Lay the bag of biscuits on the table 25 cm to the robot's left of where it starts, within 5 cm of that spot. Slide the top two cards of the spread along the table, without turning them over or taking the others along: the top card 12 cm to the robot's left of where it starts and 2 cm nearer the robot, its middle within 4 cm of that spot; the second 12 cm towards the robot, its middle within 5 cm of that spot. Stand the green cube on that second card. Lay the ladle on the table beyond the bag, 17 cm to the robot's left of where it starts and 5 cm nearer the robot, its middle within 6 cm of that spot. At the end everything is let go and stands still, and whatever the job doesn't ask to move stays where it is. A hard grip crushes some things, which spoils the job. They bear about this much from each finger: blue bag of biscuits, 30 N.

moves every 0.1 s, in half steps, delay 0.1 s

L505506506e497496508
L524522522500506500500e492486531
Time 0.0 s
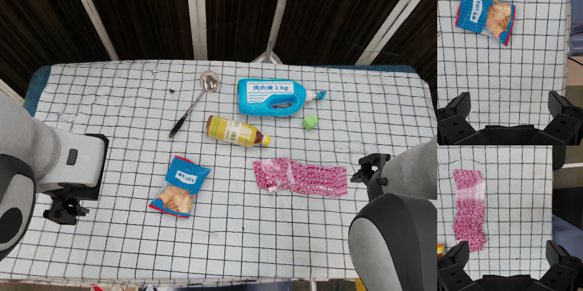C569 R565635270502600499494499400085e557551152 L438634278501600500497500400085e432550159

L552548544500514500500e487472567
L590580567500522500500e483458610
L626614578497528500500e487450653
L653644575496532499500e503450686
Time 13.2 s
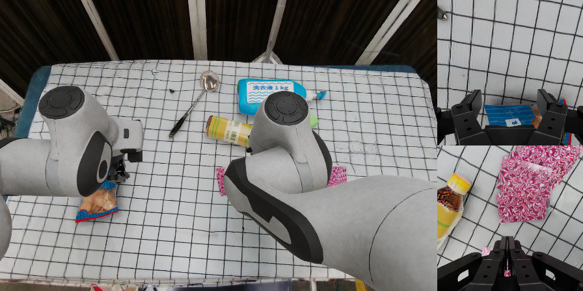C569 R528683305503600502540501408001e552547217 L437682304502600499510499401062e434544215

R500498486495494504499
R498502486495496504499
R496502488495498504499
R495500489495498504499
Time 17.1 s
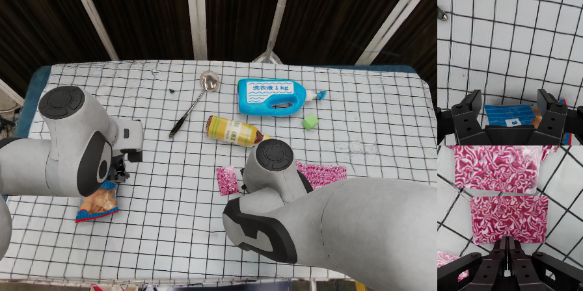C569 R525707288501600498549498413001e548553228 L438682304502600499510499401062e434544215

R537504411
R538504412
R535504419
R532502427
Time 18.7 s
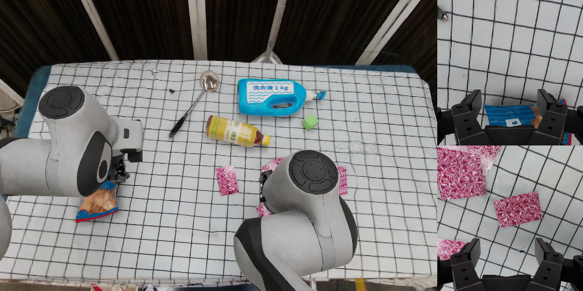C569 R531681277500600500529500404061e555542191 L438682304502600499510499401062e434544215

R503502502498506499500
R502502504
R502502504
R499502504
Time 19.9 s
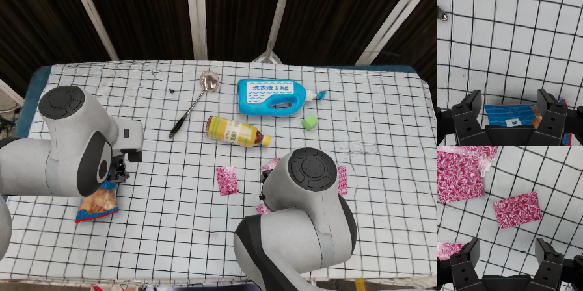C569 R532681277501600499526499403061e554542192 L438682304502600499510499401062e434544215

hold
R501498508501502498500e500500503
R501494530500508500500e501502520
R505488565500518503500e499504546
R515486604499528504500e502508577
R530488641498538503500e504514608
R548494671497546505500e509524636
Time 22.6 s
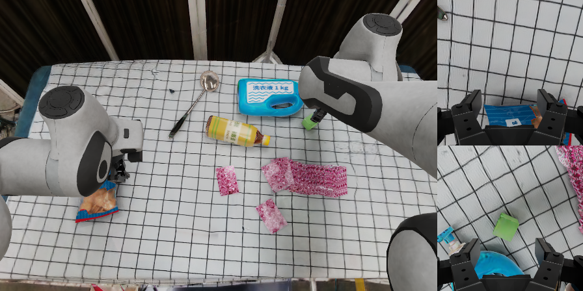C569 R573684347500600499448499414061e564563243 L438682304502600499510499401062e434544215

hold
hold
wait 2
R499514502500512500500
R499528504500526500500
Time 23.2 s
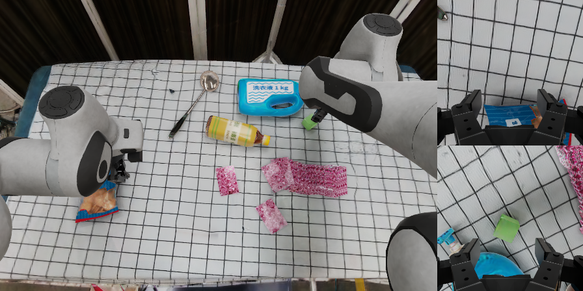C569 R574685346501600498448499415061e564563244 L438682304502600499510499401062e434544215

R500544507502538501500
R499552512502544501500
R498558516504546501500
R496558519506548502500
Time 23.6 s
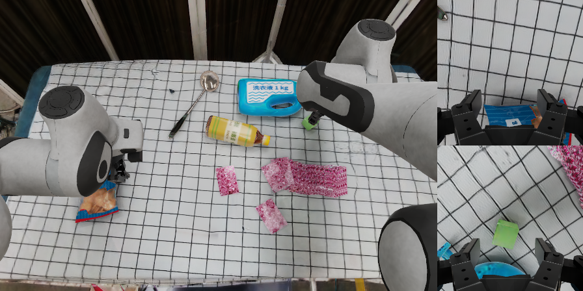C569 R574690346501600496434498425061e563566246 L438682304502600499510499401062e434544215

R495558521508544503500
R495558521507540505500
R494556518507528505500
R496554517507518505500
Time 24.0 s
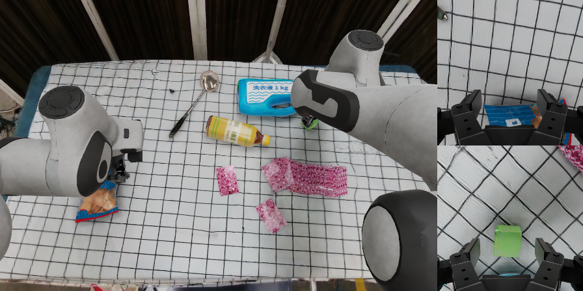C569 R574698347502600496421499439061e562570250 L438682304502600499510499401062e434544215

R497550515507510505500
R497544515507506505500
R498530513508506503493
R496518512508506503493
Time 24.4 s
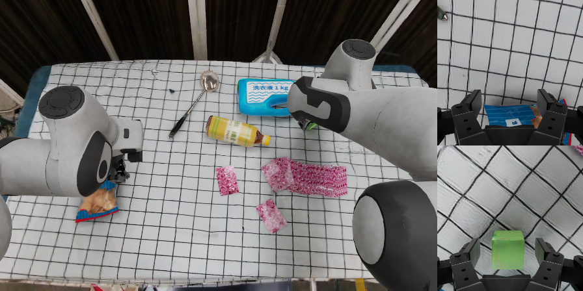C569 R574705347502600495418499442060e562573253 L438682304502600499510499401062e434544215

R496508512508504503460
R495502511507504505460
R496500512507504505460
R497500510507504505460
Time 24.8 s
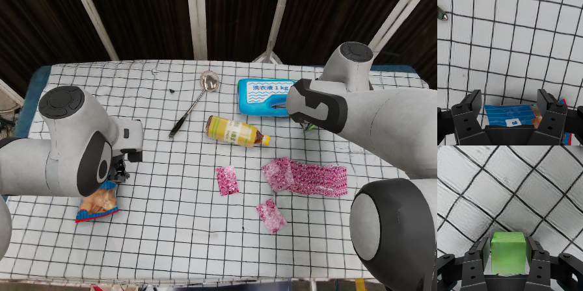C569 R574707347502600496418499443036e562574254 L438682304502600499510499401062e434544215

R497502508505502503469
R498504503503500502475
R498482499502500501475
R498458496502498501475
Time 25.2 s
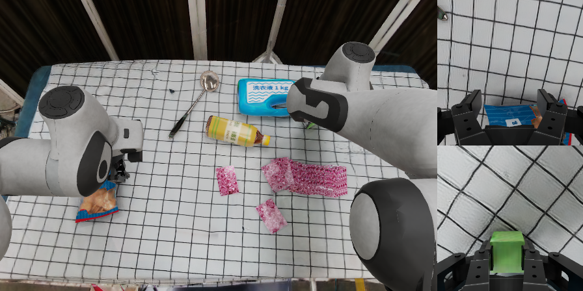C569 R574707349500600498417499445025e562574254 L438682304502600499510499401062e434544215

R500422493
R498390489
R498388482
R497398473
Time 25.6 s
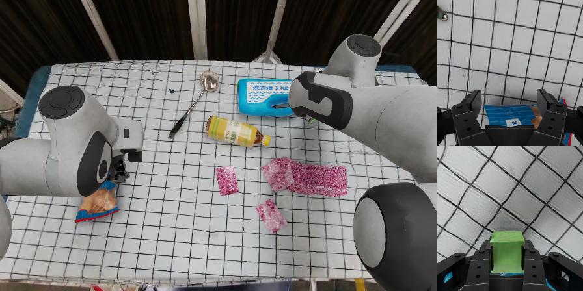C569 R574699351500600501416501445027e562572252 L438682304502600499510499401062e434544215

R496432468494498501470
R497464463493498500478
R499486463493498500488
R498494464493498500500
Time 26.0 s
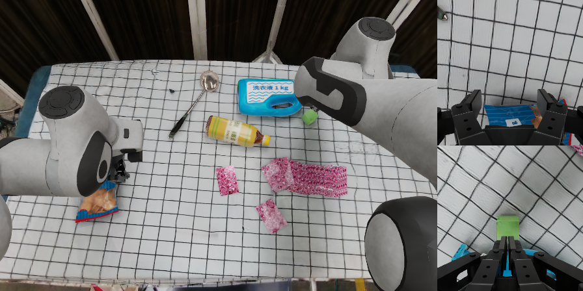C569 R574689352500600502416501445002e561567247 L438682304502600499510499401062e434544215

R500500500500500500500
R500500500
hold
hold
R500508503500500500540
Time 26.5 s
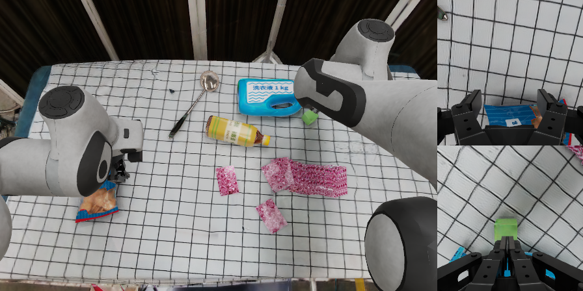C569 R574690351500600502416501445001e561567247 L438682304502600499510499401062e434544215

R501518506498502499540
R501526508497502500540
R502532511497502500540
R501536516497504500534
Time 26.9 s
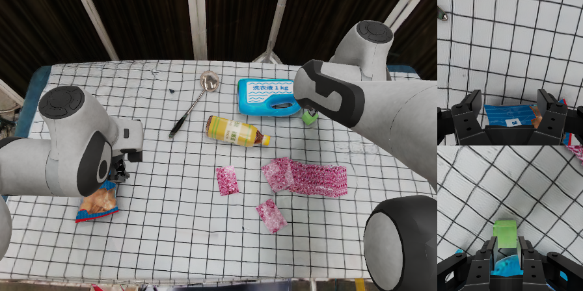C569 R574691350500600501416500445028e561568248 L438682304502600499510499401062e434544215

R502536518497504500525
R502540518498504499516
R503544517498504499506
R503546517
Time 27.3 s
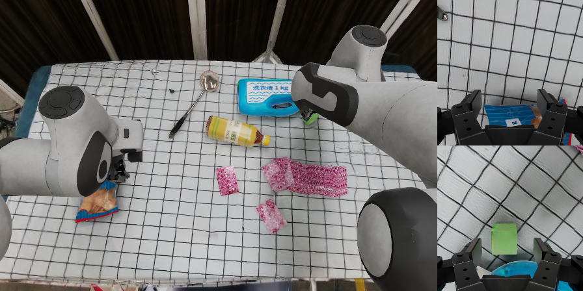C569 R574696351500600499416499445058e561571251 L438682304502600499510499401062e434544215

R503542517
R503536517
R501526516
R501522516
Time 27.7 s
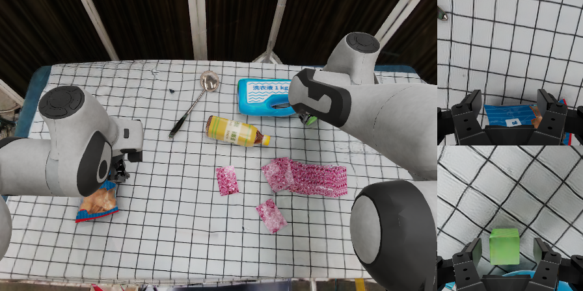C569 R574702351500600498416499446058e561574253 L438682304502600499510499401062e434544215

R501520516
R500522514
R501524513
R501520513
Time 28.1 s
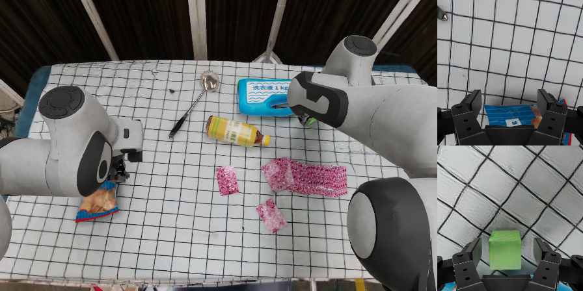C569 R574705351500600498416499446058e561575254 L438682304502600499510499401062e434544215

R501514513
R500508514
R500504514
R500504514
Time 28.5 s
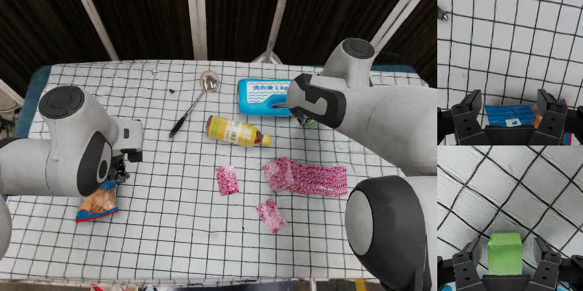C569 R574706351500600498416499446058e561576255 L438682304502600499510499401062e434544215

R499504512
R500504507
R499504504
hold
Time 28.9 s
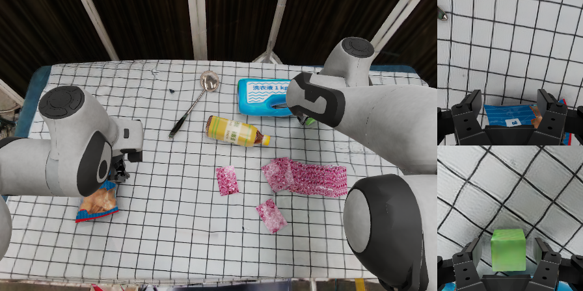C569 R574707352500600499415500447058e561577256 L438682304502600499510499401062e434544215

hold
hold
hold
hold
R498500499502500501460
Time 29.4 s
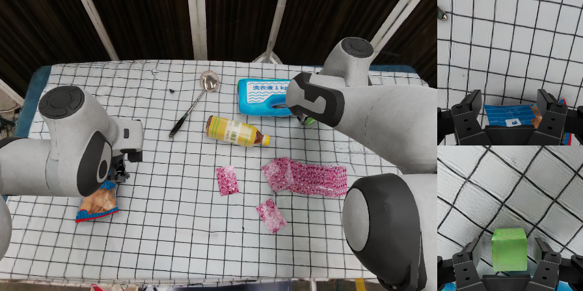C569 R574707353500600499415500447058e561578256 L438682304502600499510499401062e434544215

R498500499502500501460
R500500497500500500460
R499500494499500502460
R501500496499500502466
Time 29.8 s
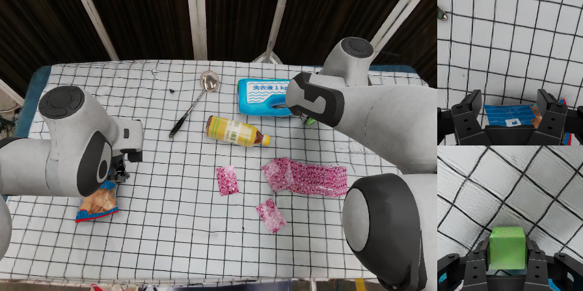C569 R574707353500600499415500447030e562578256 L438682304502600499510499401062e434544215

R501500496499500502475
R501500496500498500474
R499500494500498500474
R495478489
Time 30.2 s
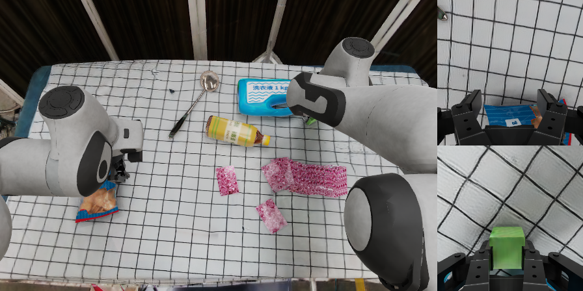C569 R574707353500600499415499447025e562577256 L438682304502600499510499401062e434544215

R493454483
R487430466
R482410453
R483420451
R475434431
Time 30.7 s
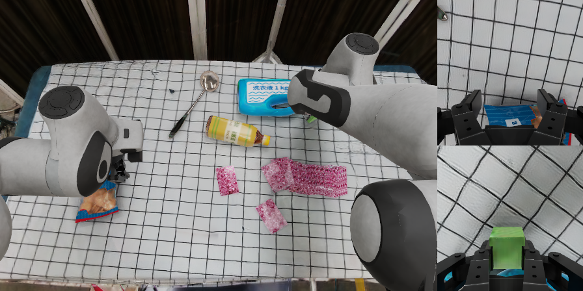C569 R573700352499600501415500447025e562573253 L438682304502600499510499401062e434544215

R469452412
R464470396494500498490
R458480389
R458484389
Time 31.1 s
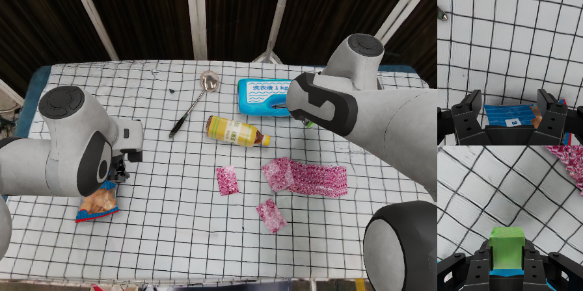C569 R569695343498600499416498446025e560565246 L438682304502600499510499401062e434544215

R460486391
R462486392
R463484393
R463484393502502497490
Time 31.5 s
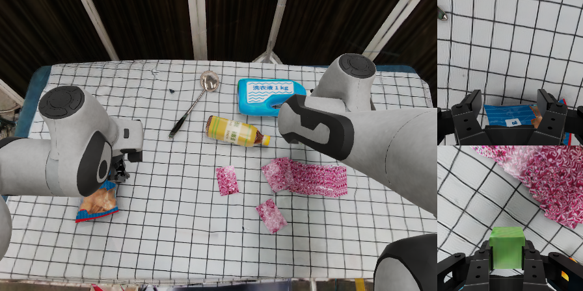C569 R562695330498600498415497447025e558559239 L438682304502600499510499401062e434544215

R465484394
R464484396 L513500519500490500500
R464484396 L527500539500480500500
R464484396 L543500560500468500500
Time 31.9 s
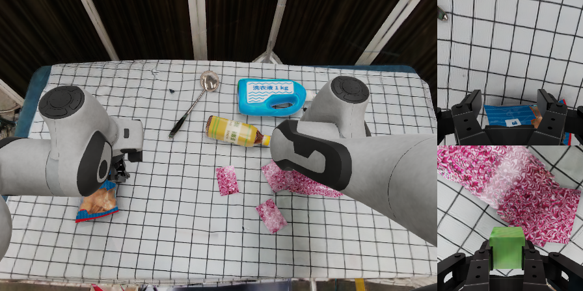C569 R556695317498600498415497448025e556554231 L438682305502600500512499401062e434544215

R464484396 L555504578499460502500
R465484397 L561512590498456503500
R465486397 L563518594496454502500
R464486398 L564522597496454502495
